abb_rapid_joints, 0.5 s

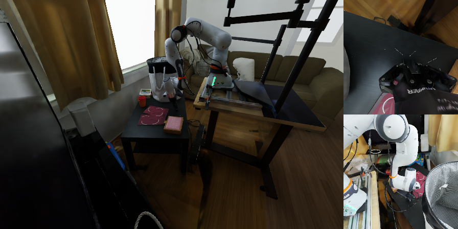R joints 5 69 -2 -120 -50 173 18, 333 42 18, -24 -16 -96, -58 81 1, 26. Camera -36 1172 744, 29 -78 -55, -94 -35 0
MoveAbsJ [5.2,69.1,-1.9,-119.8,-49.6,172.7,17.7], vmax, fine, tool0;
g_MoveTo 26.4;

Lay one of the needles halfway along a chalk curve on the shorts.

MoveAbsJ [5.9,69.5,-2.4,-119.3,-50.5,173.4,18.8], vmax, fine, tool0;
